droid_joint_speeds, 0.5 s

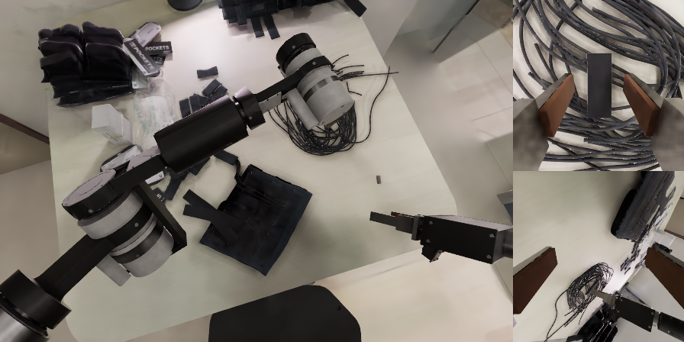R joints 129 -74 -102 -118 65 104 -128, 376 -170 110, 27 69 -67, -11 72 69, 73. L joints -151 -117 154 -40 -41 72 -8, 643 -62 33, 22 -27 -94, -79 -61 -1, 41. Camera 313 42 640, 27 7 -96, 4 -100 -6

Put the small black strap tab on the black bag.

[0.00, 0.00, 0.00, 0.00, 0.00, 0.00, 0.00, 0.00, 0.01, 0.00, 0.03, 0.03, -0.02, -0.04, 0.00, 0.45]
